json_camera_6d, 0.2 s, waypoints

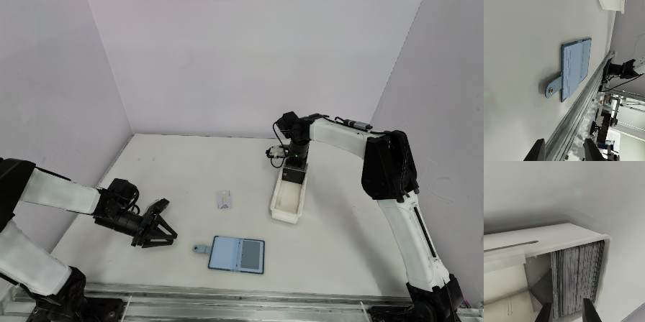R 202 14 890, 13 44 89, 28 -88 39, 22. L -201 217 666, 87 43 25, 48 -64 -59, 32. Camera 664, 2 -76 -65
{"right": {"position": [0.202, 0.014, 0.890], "rotation": [-0.953, -0.197, 0.232, 0.277, -0.876, 0.395], "gripper": 0.022}, "left": {"position": [-0.201, 0.217, 0.666], "rotation": [0.095, -0.637, 0.765, 0.483, -0.643, -0.595], "gripper": 0.032}}

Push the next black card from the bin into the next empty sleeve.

{"right": {"position": [0.202, 0.021, 0.896], "rotation": [-0.952, -0.202, 0.228, 0.279, -0.879, 0.387], "gripper": 0.022}, "left": {"position": [-0.201, 0.217, 0.666], "rotation": [0.096, -0.635, 0.766, 0.481, -0.644, -0.594], "gripper": 0.032}}
